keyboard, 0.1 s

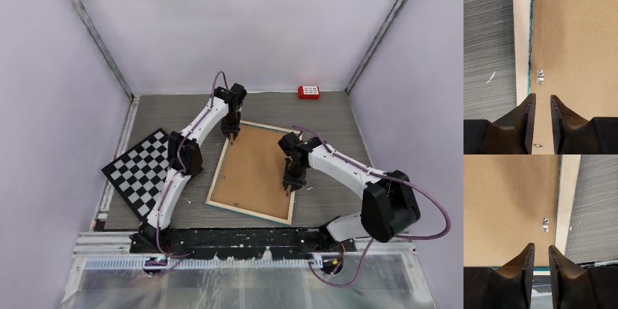R 201 796 305, 1 100 7, 96 1 -27, 16. L -19 795 545, 8 98 18, 99 -5 -15, 16. Camera 856, -2 87 50, 100 2 0

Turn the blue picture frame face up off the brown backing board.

R> x1
